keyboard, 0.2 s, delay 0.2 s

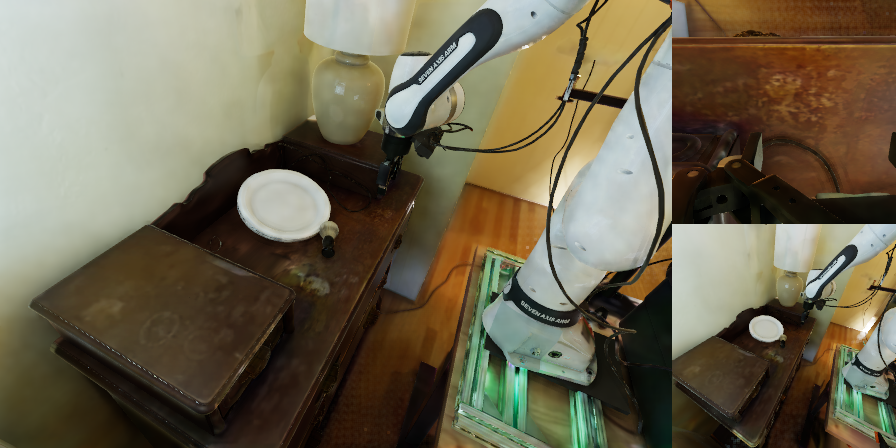R 191 498 777, 1 100 1, -43 2 -90, 89. Camera 604, 6 64 77, 100 -9 0

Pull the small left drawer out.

> a18 s22
